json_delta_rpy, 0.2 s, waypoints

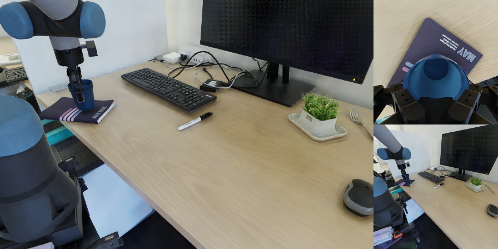R 104 381 67, 0 0 -100, 0 -100 0, 65. Camera 163 -413 407, 31 78 -54, 93 -38 -2

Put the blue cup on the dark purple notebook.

{"arm": {"position": {"x": 0.0, "y": -0.2, "z": -1.3}, "rotation": {"roll": -0.3, "pitch": 0.1, "yaw": 0.0}, "grip": 1.00}}
